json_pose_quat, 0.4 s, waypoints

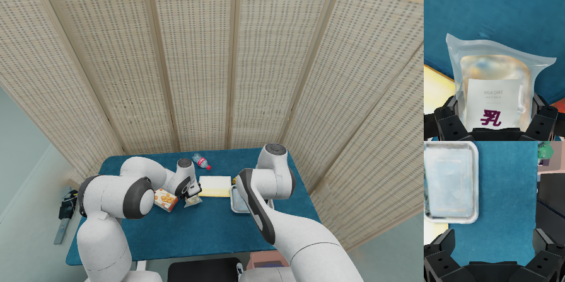R 334 -249 319, 0 2 -100, -100 0 0, 85. L 488 86 51, 0 1 -100, -49 87 1, 68. Camera -79 -42 1120, 69 -1 -72, -2 -100 -1
{"right": {"position": [0.334, -0.249, 0.319], "rotation": [0.007, -0.707, 0.707, 0.006], "gripper": 0.085}, "left": {"position": [0.488, 0.086, 0.051], "rotation": [0.000, 0.253, -0.968, -0.003], "gripper": 0.068}}

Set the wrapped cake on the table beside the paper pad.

{"left": {"position": [0.485, 0.085, 0.051], "rotation": [0.003, 0.255, -0.967, -0.001]}}
